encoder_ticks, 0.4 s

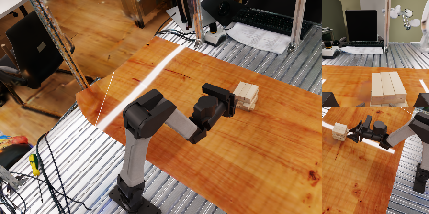R joints -13 115 47 62 -16 -2, 510 -70 78, 99 6 -10, 6 -100 0, 42. Camera -165 -516 1002, 41 53 -74, 63 -76 -19
1902,3360,2588,2755,1867,2028,42

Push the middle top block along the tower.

1903,3362,2595,2736,1868,2027,42
